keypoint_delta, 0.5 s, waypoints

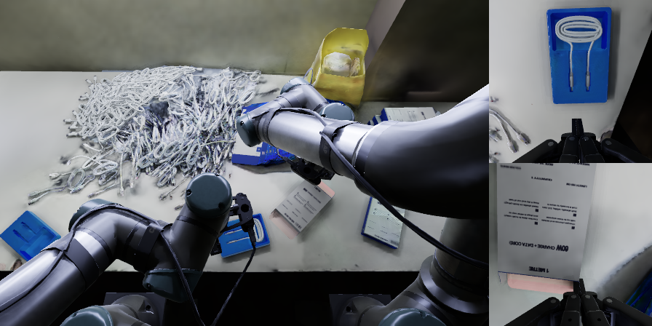R 217 738 339, 3 100 3, -78 1 62, 1. L -84 684 134, -8 100 -2, 27 0 -96, 0. Camera 757, 0 89 46, 100 0 0

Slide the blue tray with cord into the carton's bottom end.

R500500500497500503504500497 L525515534509502503509501503
